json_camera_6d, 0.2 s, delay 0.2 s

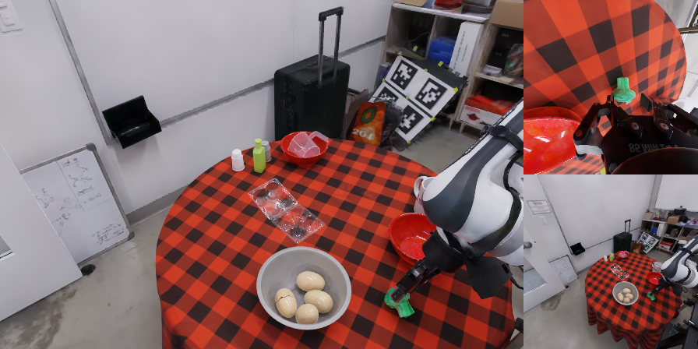R 300 254 735, -40 76 51, -74 6 -67, 63. Camera 721, -4 -78 -63
{"arm": {"position": [0.300, 0.254, 0.735], "rotation": [0.541, 0.644, -0.541, -0.740, 0.059, -0.670], "gripper": 0.063}}

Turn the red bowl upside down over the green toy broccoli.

{"arm": {"position": [0.354, 0.181, 0.731], "rotation": [0.489, 0.630, -0.603, -0.772, -0.008, -0.635], "gripper": 0.064}}
